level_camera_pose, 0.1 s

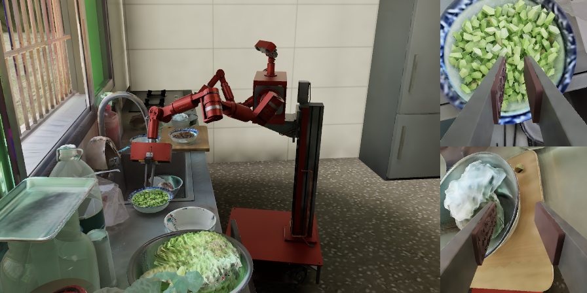R -187 641 2491, -62 73 -29, 3 39 92, 35. L -291 687 1436, -5 87 -49, -99 1 12, 15. Base. Head 31 46. Camera 784, 0 34 94, 100 0 0
R453660873438573471503539592035 L427672609495587451401501512015 B500500500 E500500

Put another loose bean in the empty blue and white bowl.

R453660873438573472503539592034 L427672608496587450400501510015 E500499
